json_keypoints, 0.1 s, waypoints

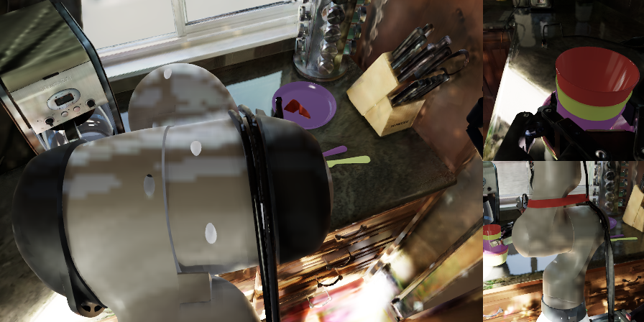R 440 129 290, 11 93 -34, 99 -12 0, 75. Camera -6 -8 1007, 56 -20 -80, -33 -94 0
{"arm": {"points": [426.5, 17.3, 330.7, 392.9, 135.2, 290.3, 487.4, 123.6, 289.9]}}

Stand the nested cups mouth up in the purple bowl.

{"arm": {"points": [427.7, 17.2, 331.9, 413.7, 132.3, 290.5, 468.1, 125.8, 290.3]}}
